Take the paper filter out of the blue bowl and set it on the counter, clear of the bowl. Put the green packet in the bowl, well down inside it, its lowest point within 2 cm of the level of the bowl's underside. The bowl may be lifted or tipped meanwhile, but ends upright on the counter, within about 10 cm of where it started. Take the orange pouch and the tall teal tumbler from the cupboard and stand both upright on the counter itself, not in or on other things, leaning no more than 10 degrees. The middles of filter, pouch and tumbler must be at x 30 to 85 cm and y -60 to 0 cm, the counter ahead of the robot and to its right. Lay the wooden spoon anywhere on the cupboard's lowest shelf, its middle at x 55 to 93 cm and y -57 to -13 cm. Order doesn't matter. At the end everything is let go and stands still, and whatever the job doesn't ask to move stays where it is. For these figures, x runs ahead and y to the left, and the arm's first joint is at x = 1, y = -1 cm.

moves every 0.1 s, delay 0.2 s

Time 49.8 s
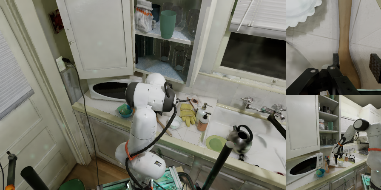C543 R524780491505600503415506448046e503641399

hold
hold
R501498499
R501498499
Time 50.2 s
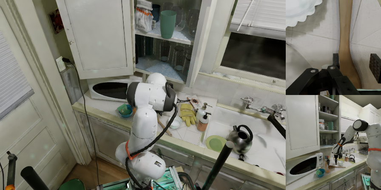C543 R524781491504600502415505448046e504642401

R501498499
R500498499
R500498499
R500498499
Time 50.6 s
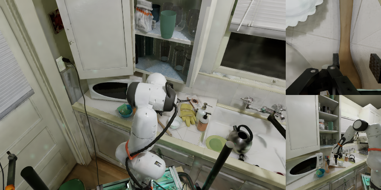C543 R524781491504600502415505448046e504642401

R500498499
R500498499
R500498499
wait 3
R499501498
R499501498
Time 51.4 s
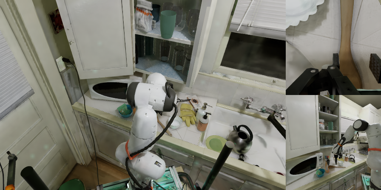C543 R524781491504600502415505448046e504641400

R500505498
R501510498
R503520499501499500500
R505531500
R507541503502498500500
R507547505
R506545506
